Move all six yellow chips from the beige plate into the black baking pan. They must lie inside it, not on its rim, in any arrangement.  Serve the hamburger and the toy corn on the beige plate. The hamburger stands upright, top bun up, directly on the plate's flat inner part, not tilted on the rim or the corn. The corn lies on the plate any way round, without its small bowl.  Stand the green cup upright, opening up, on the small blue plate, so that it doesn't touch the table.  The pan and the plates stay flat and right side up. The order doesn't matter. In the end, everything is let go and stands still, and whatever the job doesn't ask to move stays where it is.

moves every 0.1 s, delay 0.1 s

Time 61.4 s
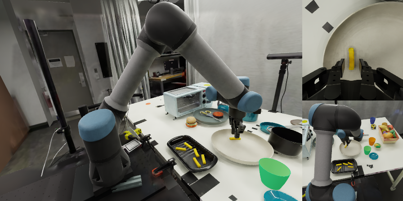C518 R600612396500600500485500401030

R501513500
R501509500
R501506500
R500504500
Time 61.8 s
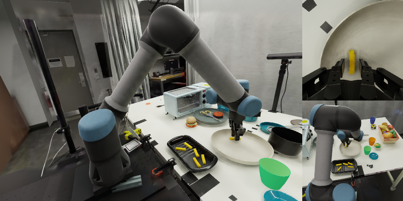C518 R600615396500600500485500401030

R500502500500500500470
R500501500500500500470
R500501500500500500470
hold
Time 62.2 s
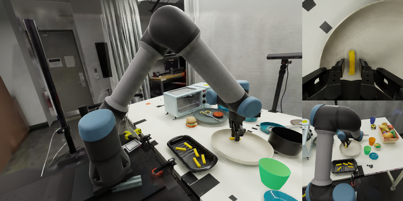C518 R600616396500600500485500401017

R500495500500500500482
R500489500500500500490
R500487500500500500490
R497482499500500500490
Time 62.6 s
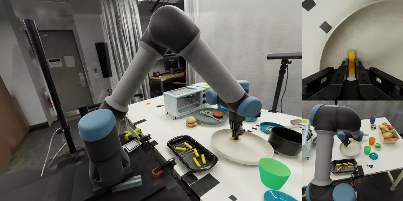C518 R600615396500600500485500401010

R495479498
R493477498
R490476497
R489476496
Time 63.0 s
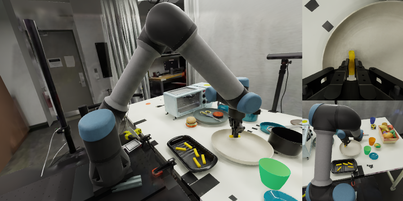C518 R599611396500600500485500401010

R491480497
R493485497
R496490497
R498494497
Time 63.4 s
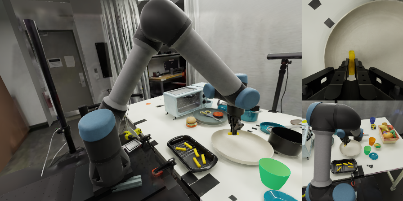C518 R597607396500600500485500401010

R499496498
R499497498
R499498498
R499498498
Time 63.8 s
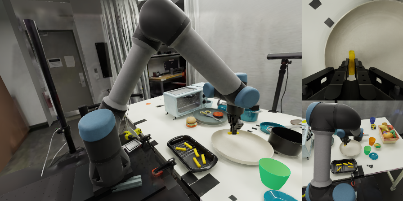C518 R597606396500600500485500401010

hold
hold
hold
hold
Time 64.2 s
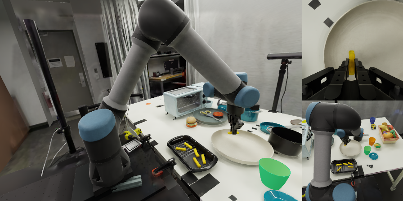C518 R597606395500600500485500401010

hold
R496501499
R484500494
R465499486
R443498478
R421498472500499500490
R401498468
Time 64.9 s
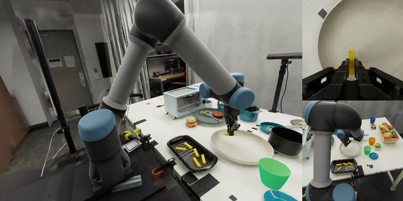C518 R587605391500600500485500401010

R386499467
R377501468500498500490
R375502471
R381503476
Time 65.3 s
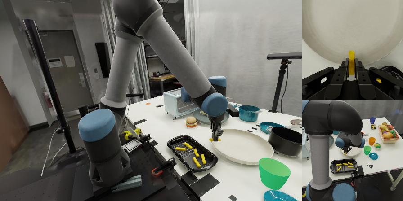C518 R560605383499600500486500401010

R397503482
R421503487
R448502492
R470502496
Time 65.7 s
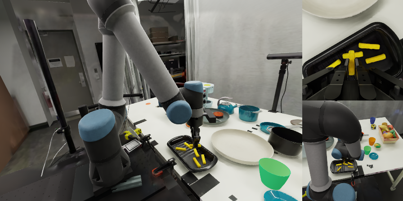C518 R536606378499600500487500401010

R485501498
R493500499
R498500499
hold
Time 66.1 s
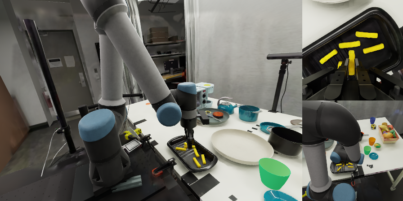C518 R533606377499600500487500401010

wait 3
R498506500
R495511499
R492516498
R490520498
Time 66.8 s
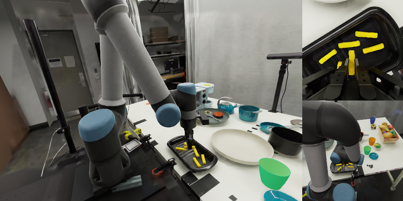C518 R532608377500600500487500401010

R489520498
R491522498
R494523499
R496521499
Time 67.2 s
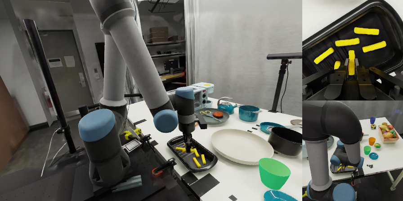C518 R530612377500600500487500401010

R498516500
R498510500
R499506500500500500520
R499504500500500500520
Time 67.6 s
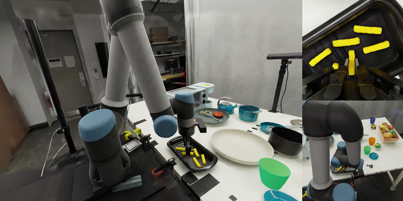C518 R530616377500600500487500401010

R499497500500500500520
R499490500500500500520
R499484500500500500512
R499479500
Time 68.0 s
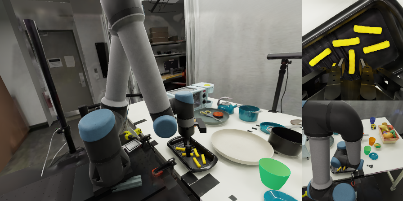C518 R530615377500600500487500401030

R499477500
R501476503500500500540
R503477506500500500540
R505477509500500500540
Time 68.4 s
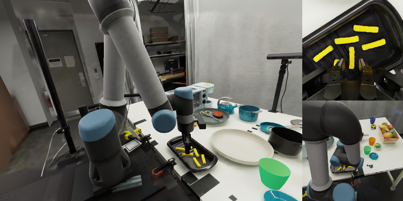C518 R529609377500600500487500401030

R505477511500500500540
R506479511500500500540
R505484509500500500529
R504489506500500500516
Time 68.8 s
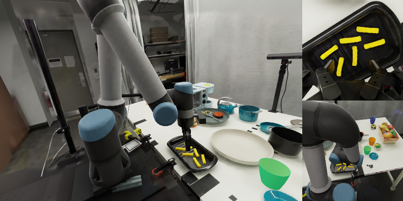C518 R530605379500600500487500401069

R503493504500500500515
R502495503500500500506
R502497502
R501497502
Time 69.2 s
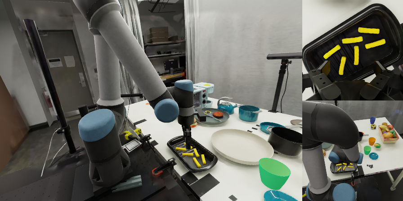C518 R531603380499600500487500401085

R501498501
hold
hold
hold
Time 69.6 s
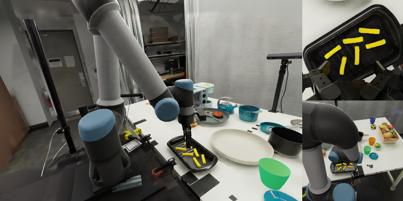C518 R531603380500600500487500401085

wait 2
R505500505
R519499519
R538497542
R555496571
R566497601
R553498587
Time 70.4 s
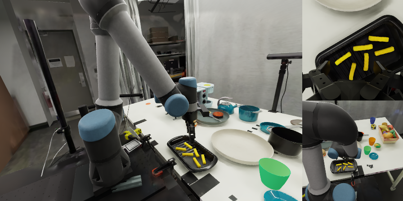C518 R541602391500600500487500401085

R550500607
R542502622
R530502600
R523504609
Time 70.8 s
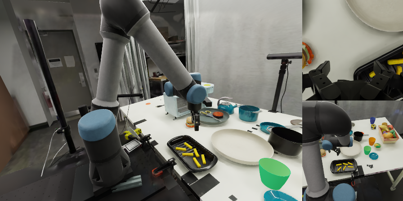C518 R553601418500600500487500401085

R514505603
R508505588
R503505563
R500504539
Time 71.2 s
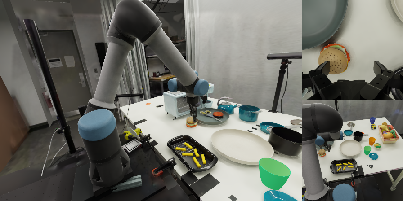C518 R556602441500600500487500401085

R499504520
R499503510
R499503504
R499503501
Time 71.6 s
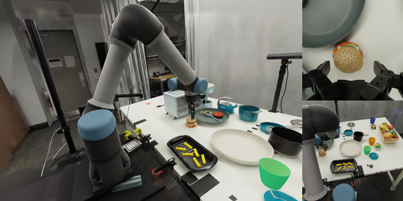C518 R556602446500600500487500401085

R499502500
hold
hold
hold
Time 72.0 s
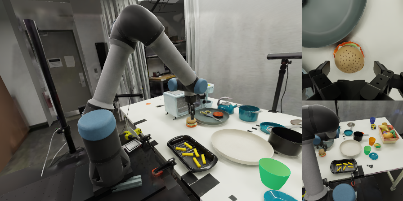C518 R556603446500600500487500401085

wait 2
R501504502
R502509506
R502511507
R502516507
R501519505
R501519504
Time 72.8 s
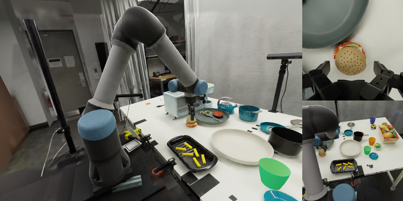C518 R556605447499600500487500401085

R501520503
R501519502
R500516502
R500513501
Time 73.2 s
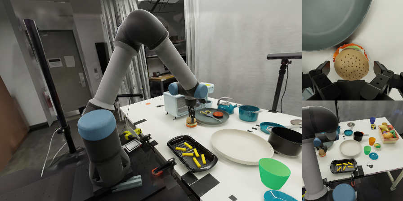C518 R556610448500600500487500401085

R499508501
R499505501
R499502501500500500460
R499500501500500500460
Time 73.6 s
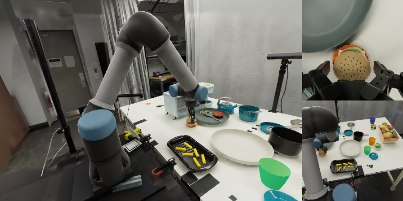C518 R556612448500600500487500401085

R499499501500500500460
R499497500
R499496500500500500460
R498493500500500500460
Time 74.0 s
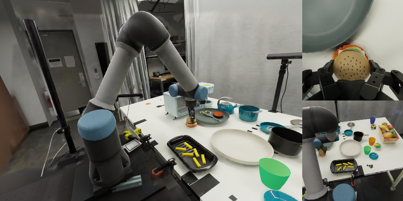C518 R556611448500600500487500401065

R494489499500500500460
R491486498500500500460
R491487498
R494484497
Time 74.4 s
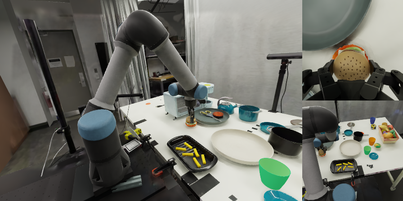C518 R555609447500600500487500401065

R497482497
R499479496
R501477495
R502475494
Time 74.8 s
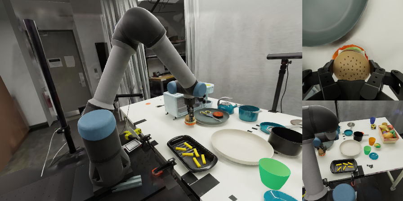C518 R554605447500600500487500401065

R503475493
R503481495
R503486496
R502491498
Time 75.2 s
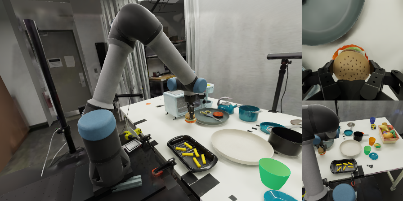C518 R555601445499600500487500401065

R502494499
R502495500
R502496500
R502497500
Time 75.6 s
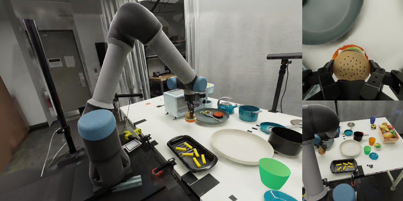C518 R555600445499600500487500401065

R502497500
R502498500
hold
hold
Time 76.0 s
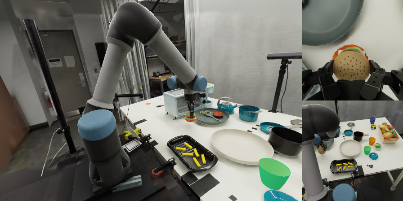C518 R555599445500600500487500401065

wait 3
R503501497500499500490
R512502488500496500490
R526502475500493500490
R541502459500489500490
R555503442500485500490
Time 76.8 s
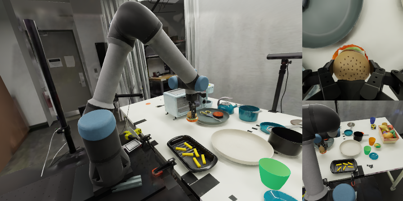C518 R559599442500600500491500400065

R565504426500481500490
R570504412499478500490
R571505402499477500490
R568505397499477501490
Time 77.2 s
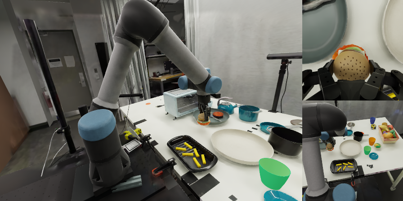C518 R576599424500600500507500400065

R561505397500478501490
R552505403500480501490
R541505416500483501490
R529505436500487500490
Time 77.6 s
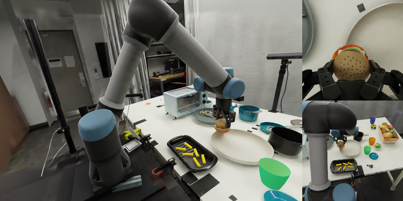C518 R591599400500600500525500403065

R518504458500491500490
R510504476500495500490
R505503488
R502503495
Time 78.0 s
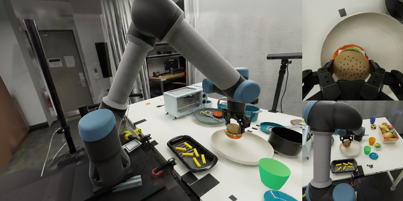C518 R595600391500600500532500405065

R500503498
R500503499
R500503500
R499502500
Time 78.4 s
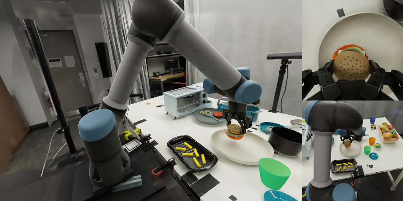C518 R596600390500600500532500405065

hold
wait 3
R501506498
R502511496
R503517495
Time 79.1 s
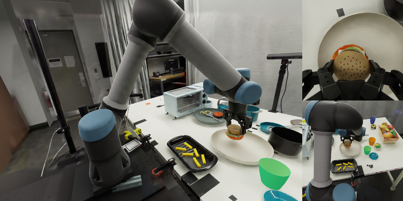C518 R596601390500600500532500405065

R504520493
R504518494
R503519495
R502519497
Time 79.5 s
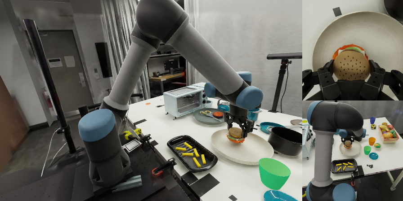C518 R597605388500600500532500405065

R501517498
R500514499
R500511499
R499507500
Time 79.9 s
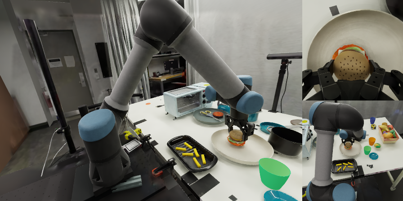C518 R597609388500600500532500405065

R499505500
R499503500500500501520
R499502500500500501520
R499502500500500501520
